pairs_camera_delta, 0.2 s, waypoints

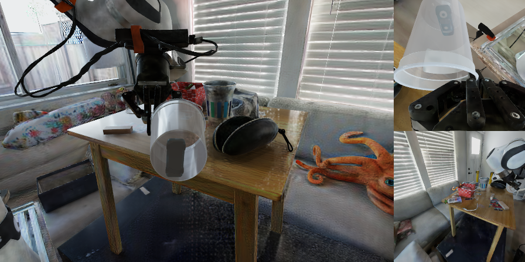R -92 -5 434, 6 92 -39, -100 3 -7, 6. Camera 230, -2 -92 -38

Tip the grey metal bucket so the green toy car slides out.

position x=+13 y=-12 z=+11 rotation rx=-11.1 ry=+2.6 rz=-0.7 grip=-6
